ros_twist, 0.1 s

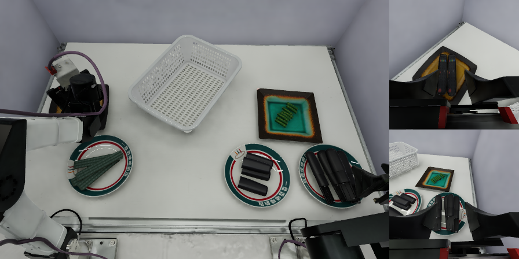R 181 -443 155, 98 6 -18, 7 -100 2, 70. L 452 363 103, 73 61 -31, 64 -77 1, 69. Camera 1 5 707, 47 -1 -88, -2 -100 1

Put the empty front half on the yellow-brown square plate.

right_twist: {linear: {x: 0.000, y: 0.000, z: 0.000}, angular: {x: 0.00, y: 0.00, z: 0.00}}
right_gripper: {position: 0.070}
left_twist: {linear: {x: -0.001, y: 0.000, z: 0.036}, angular: {x: 0.04, y: -0.03, z: 0.00}}
left_gripper: {position: 0.070}
